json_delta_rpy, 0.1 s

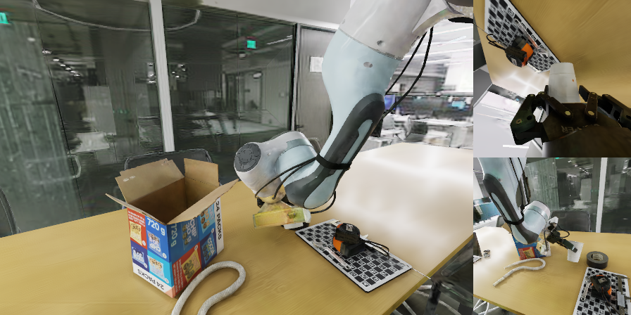R 610 13 146, 36 -61 -70, 62 72 -31, 78. Camera 58 430 526, 88 -38 -29, -40 -92 -2

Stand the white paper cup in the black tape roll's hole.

{"arm": {"position": {"x": 9.9, "y": -10.7, "z": 0.4}, "rotation": {"roll": -0.2, "pitch": -2.0, "yaw": -0.5}, "grip": 0.88}}
